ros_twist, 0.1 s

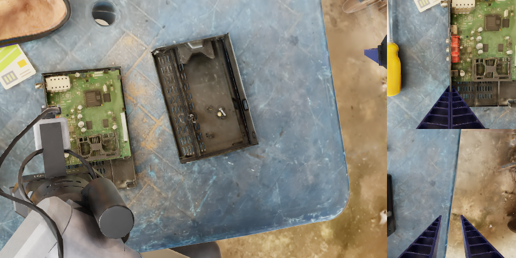R 312 -380 140, 31 2 -95, 9 -100 0, 35. L 206 142 33, 35 -1 -94, -3 -100 0, 3. Camera 187 174 867, 6 -29 -95, -18 -94 28

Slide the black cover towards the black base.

right_twist: {linear: {x: 0.000, y: 0.000, z: 0.000}, angular: {x: 0.00, y: 0.00, z: 0.00}}
right_gripper: {position: 0.036}
left_twist: {linear: {x: -0.006, y: -0.008, z: -0.022}, angular: {x: 0.00, y: 0.00, z: 0.00}}
left_gripper: {position: 0.000}
